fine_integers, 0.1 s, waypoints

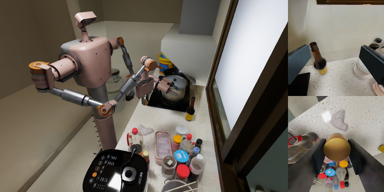R 463 -86 334, 1 1 -100, 38 93 1, 33. L 651 154 307, 94 -13 -31, -14 -99 0, 77. Camera 718 -812 907, -28 78 -56, 94 34 0
46279,-8634,33365,6062,30796,188,3283,65137,15354,30668,24736,-1711,17993,7710

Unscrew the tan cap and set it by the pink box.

49781,-5398,28253,9361,30029,1123,0,65135,15351,30667,24798,-1718,17920,7797
